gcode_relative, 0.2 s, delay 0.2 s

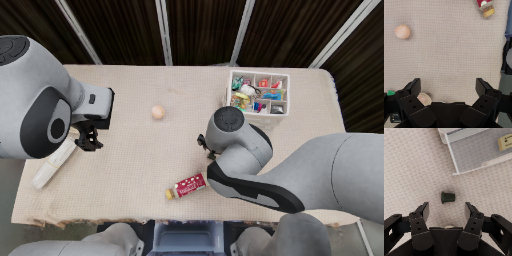R 334 -93 98, 3 1 -100, -42 -91 -2, 56. L 332 246 309, 1 0 -100, -100 -1 -1, 85. Camera 131 -19 860, 36 1 -93, 2 -100 -1

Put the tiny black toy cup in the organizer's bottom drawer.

T1 G91 G1 X-0.7 Y2.1 Z-3.2 A0.0 B0.5 C-0.7 S55.7
